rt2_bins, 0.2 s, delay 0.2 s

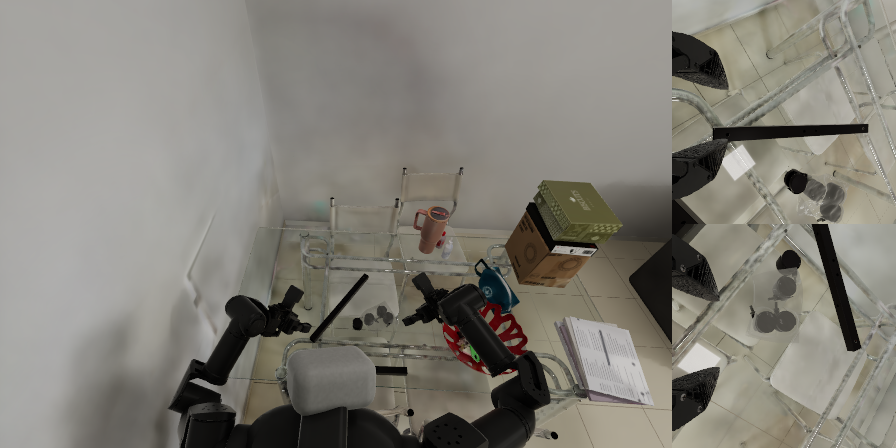R 543 -290 148, 34 26 -90, 61 -79 0, 72. L 500 131 135, 47 -32 -82, -55 -83 1, 55. Camera -119 -22 1303, 70 3 -71, 6 -100 1

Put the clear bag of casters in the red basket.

0 132 137 119 130 127 130 55 128 128 128 128 128 128 103
